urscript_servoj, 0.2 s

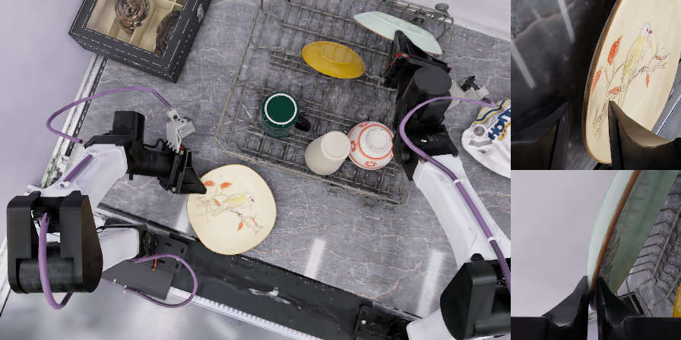R joints 25 116 81 15 22 98, 558 -77 188, 95 3 -32, -32 1 -95, 5. L joints 19 86 29 -39 53 27, 170 229 25, 20 -78 -60, -19 -63 75, 28. Camera 149 86 878, 11 4 -99, 32 -95 0
servoj([0.4294, 2.0169, 1.4121, 0.2652, 0.3899, 1.7061]) # right
rq_move(239) # right
servoj([0.3317, 1.4961, 0.5045, -0.6744, 0.9204, 0.4771]) # left
rq_move(171) # left

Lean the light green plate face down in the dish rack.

servoj([0.4305, 2.0527, 1.3757, 0.2984, 0.3821, 1.7064]) # right
rq_move(205) # right
servoj([0.2654, 1.4277, 0.4520, -0.5471, 0.9268, 0.3564]) # left
rq_move(174) # left
